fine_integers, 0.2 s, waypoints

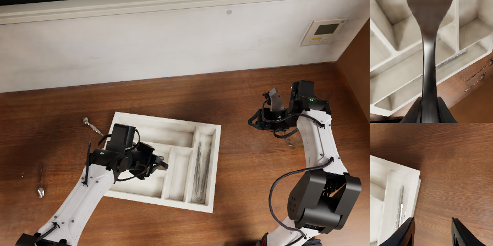R 411 -283 162, 34 47 -81, 1 -87 -50, 34. L 315 54 143, 16 -60 -79, 78 -41 47, 12. Camera 59 -16 917, 45 -3 -89, -10 -99 -2
41098,-28292,16241,-25796,1105,-4610,3382,31518,5438,14298,22031,11489,-1865,1214

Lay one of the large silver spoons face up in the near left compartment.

42750,-33265,13920,-28238,-111,-4208,3398,33289,7003,13702,22840,13670,-1160,0
